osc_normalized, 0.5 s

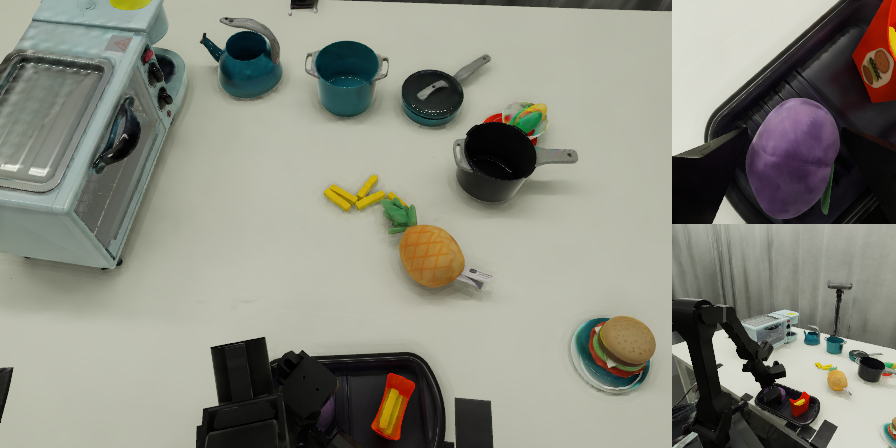R 269 81 33, 43 -15 -89, -39 -92 -3, 86. Camera 149 2 769, 47 15 -87, 30 -95 0

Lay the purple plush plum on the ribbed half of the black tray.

[-0.066, 0.028, 0.376, 0.031, 0.011, 0.009, -1.00]
